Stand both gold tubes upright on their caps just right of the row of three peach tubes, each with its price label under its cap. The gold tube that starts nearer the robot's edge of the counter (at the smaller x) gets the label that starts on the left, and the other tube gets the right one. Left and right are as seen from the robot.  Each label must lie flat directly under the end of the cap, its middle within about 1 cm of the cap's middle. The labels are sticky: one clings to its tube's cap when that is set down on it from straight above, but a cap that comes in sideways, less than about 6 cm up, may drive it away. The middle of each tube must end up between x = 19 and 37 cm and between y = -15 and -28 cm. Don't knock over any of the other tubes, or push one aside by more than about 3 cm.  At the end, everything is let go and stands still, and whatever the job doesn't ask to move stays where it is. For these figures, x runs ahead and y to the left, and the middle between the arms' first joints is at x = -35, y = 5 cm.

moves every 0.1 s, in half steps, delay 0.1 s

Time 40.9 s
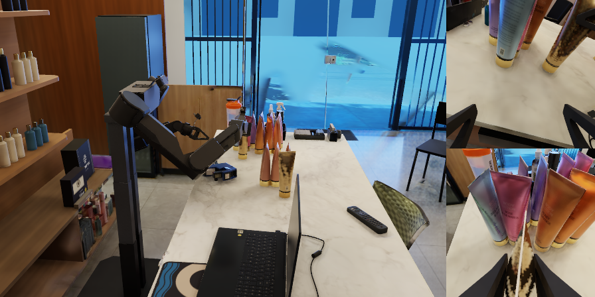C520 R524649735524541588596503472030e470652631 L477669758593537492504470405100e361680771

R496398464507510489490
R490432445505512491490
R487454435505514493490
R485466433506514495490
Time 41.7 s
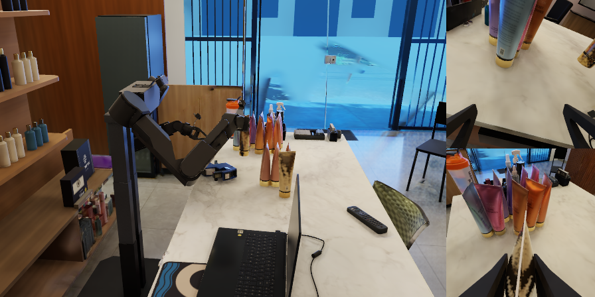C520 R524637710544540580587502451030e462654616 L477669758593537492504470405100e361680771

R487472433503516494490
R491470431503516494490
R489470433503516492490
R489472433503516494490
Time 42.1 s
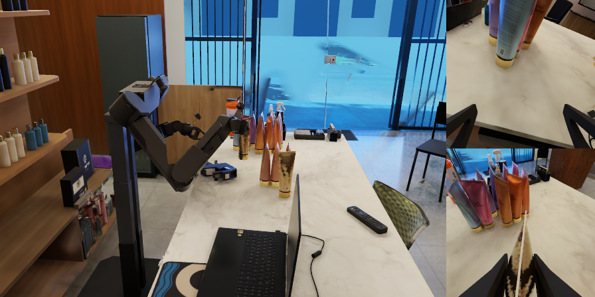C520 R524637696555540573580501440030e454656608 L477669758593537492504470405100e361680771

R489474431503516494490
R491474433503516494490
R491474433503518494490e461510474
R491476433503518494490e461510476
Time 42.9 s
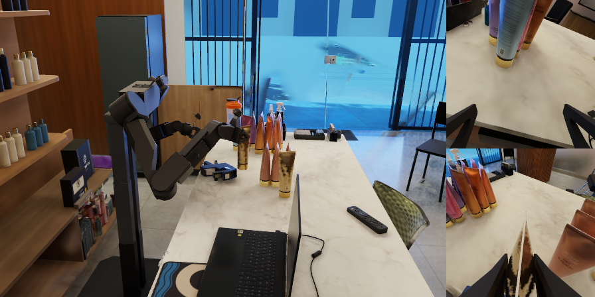C520 R522637664574540554559501419030e436658594 L477669758593537492504470405100e361680771

R493476430503518494490
R493480430502518496490
R495476432501518494490
R497478432501516492490
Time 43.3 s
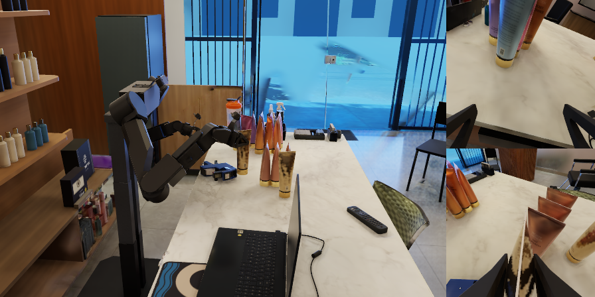C520 R521637650580540545549502413030e428657589 L477669758593537492504470405100e361680771

R501480432501518492490
R510488428502520496490e477502492
R521490431502518496490
R542498441504514496490
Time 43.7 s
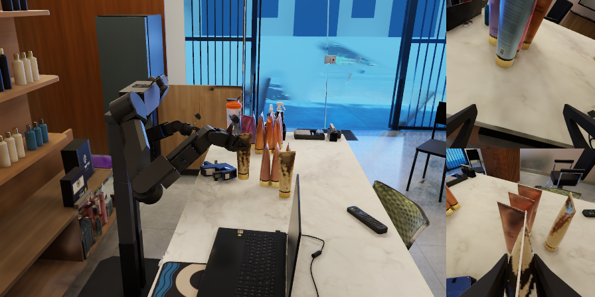C520 R522637637585539534537500407030e422656585 L477669758593537492504470405100e361680771

R557506448502510498490
R569510466
R577504486
R553498502504500496490
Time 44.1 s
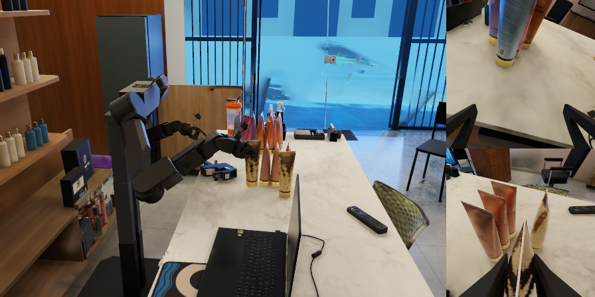C520 R531641627587540528531499405030e424655585 L477669758593537492504470405100e361680771

R544506513506498495490
R540512516506496495490
R544516515506498497490
R530500513
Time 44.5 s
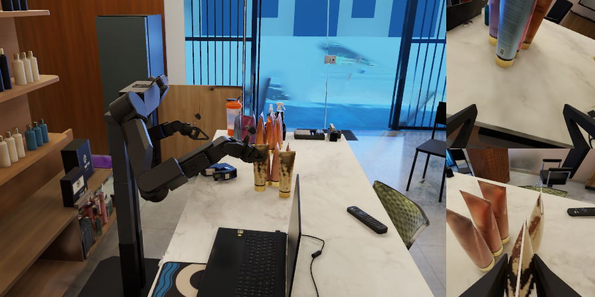C520 R539645626588539528531499405030e428655587 L477669758593537492504470405100e361680771

R518498516506498497490
R512494517505496493490
R510500519505496493490
R508508517
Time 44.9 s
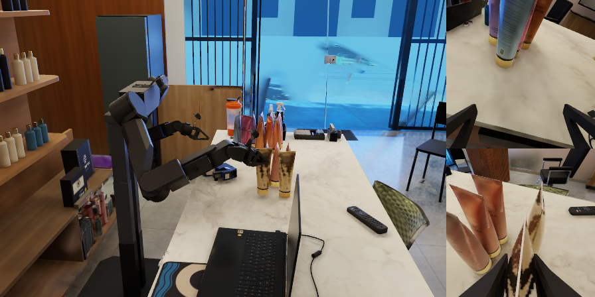C520 R541648625588539528531499405030e429656588 L477669758593537492504470405100e361680771

R508510519
R508508521
R508504521
R508504521
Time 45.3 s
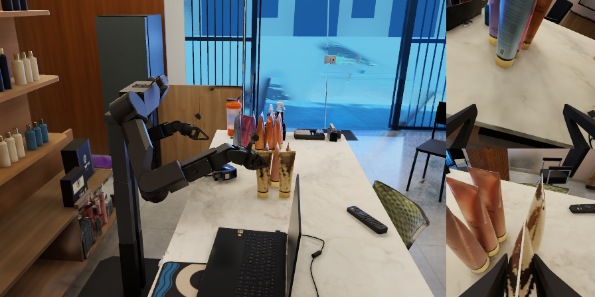C520 R541651625588539528531499405030e428657588 L477669758593537492504470405100e361680771

R508502519
R508500519
R508500517
R506500517
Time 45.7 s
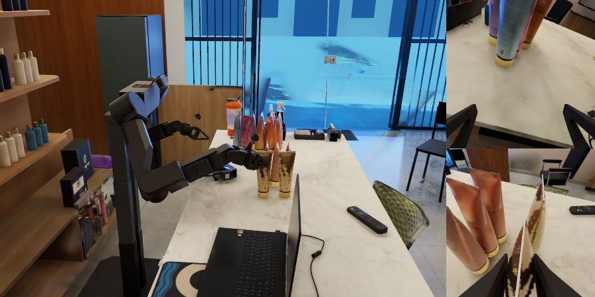C520 R541651625588538528531499405030e428657588 L477669758593537492504470405100e361680771

R506500517
R506500517
R506500515
R503498512
R503498506
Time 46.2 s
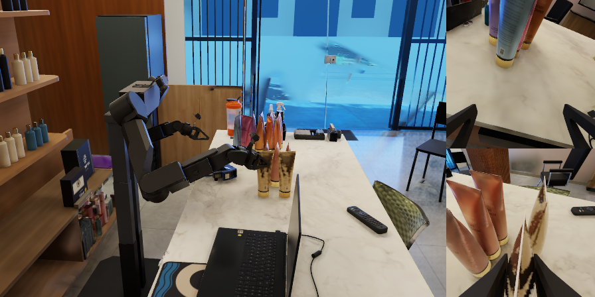C520 R542651626588536529531500405030e429658589 L477669758593537492504470405100e361680771

R502498504
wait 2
R500500502500500502540
R500500502500500502540
R500498500500500500540
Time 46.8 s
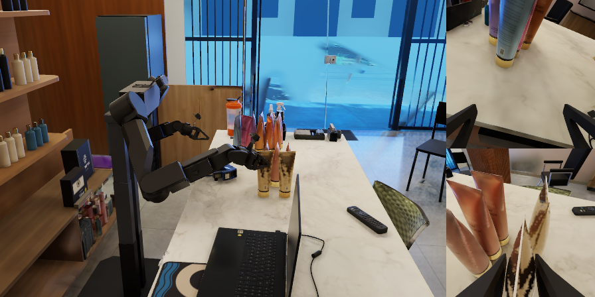C520 R542652627588537530532501405044e429658590 L477669758593537492504470405100e361680771

R500496496498502498521
R499496494498502500507
R500496498
R500496498
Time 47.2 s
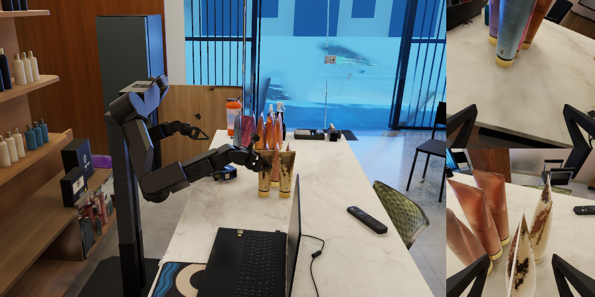C520 R542652628588537530532501405074e429658590 L477669758593537492504470405100e361680771

R500496498
R498498496
R485482494
R473468489
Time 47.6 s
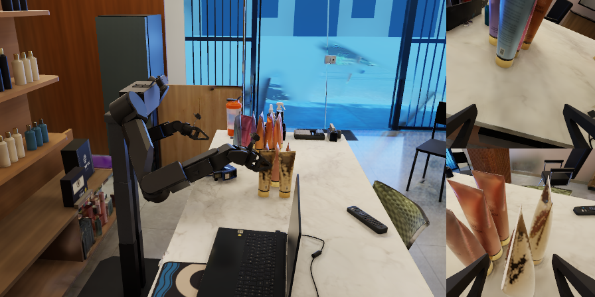C520 R542652628588538529531501405074e429657589 L477669758593537492504470405100e361680771

R460450484
R455444479
R453448479
R452450483
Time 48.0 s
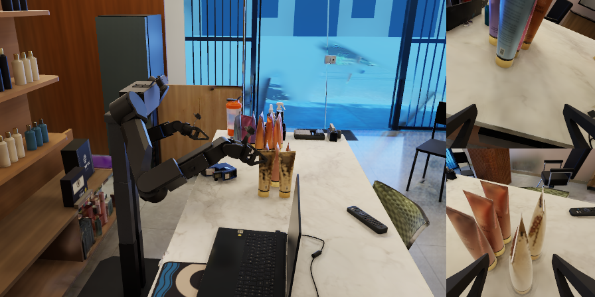C520 R536644626588538530532501405074e426655586 L477669758593537492504470405100e361680771

R452448481
R452448481
R468468487
R485488494
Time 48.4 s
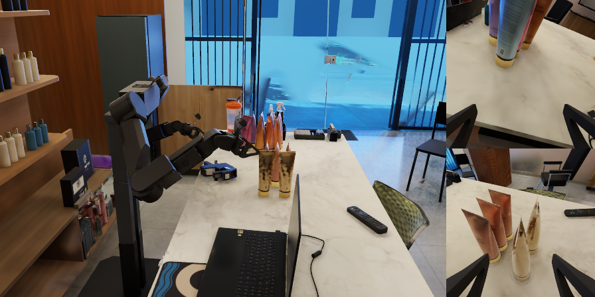C520 R528634623588537530532501405074e422653583 L477669758593537492504470405100e361680771

R494502497
R496504496
R496504496
R496504496
R496502496
R496498496
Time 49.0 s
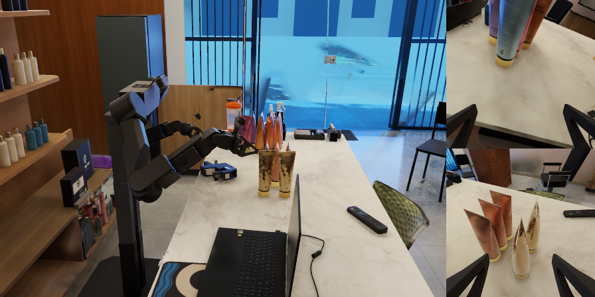C520 R527634623588537530532500405074e421652582 L477669758593537492504470405100e361680771

R498498498
hold
hold
hold
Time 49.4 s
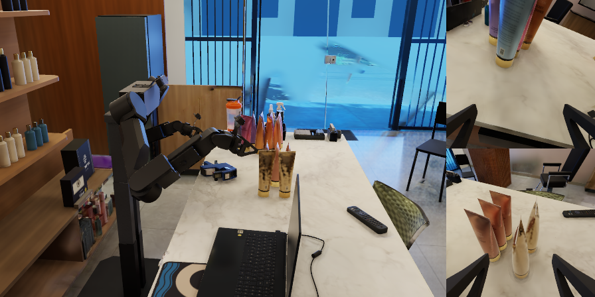C520 R527634622588537529532500405074e420652582 L477669758593537492504470405100e361680771

hold
hold
hold
hold
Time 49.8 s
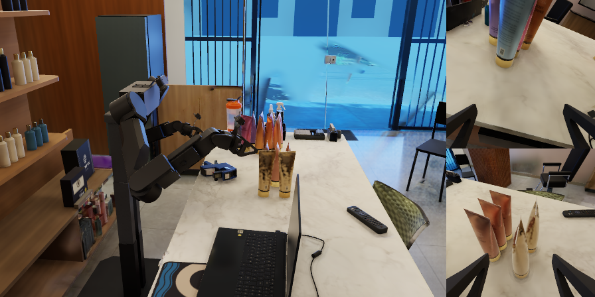C520 R527634622588537529532500405074e420652582 L477669758593537492504470405100e361680771

hold
hold
hold
hold
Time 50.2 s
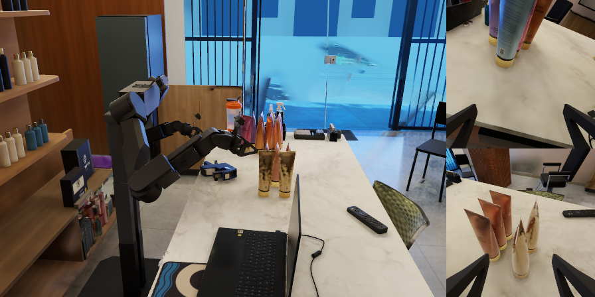C520 R527634622588537529532500405074e420652582 L477669758593537492504470405100e361680771

hold
hold
hold
hold
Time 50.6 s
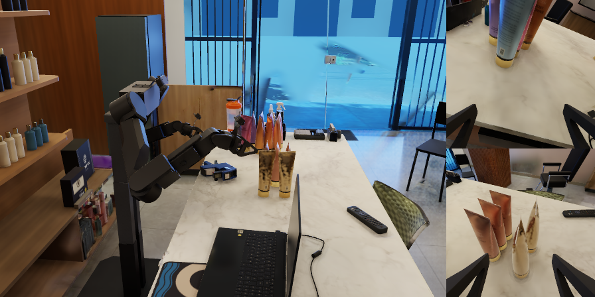C520 R527634622588537529532500405074e420652582 L477669758593537492504470405100e361680771

done
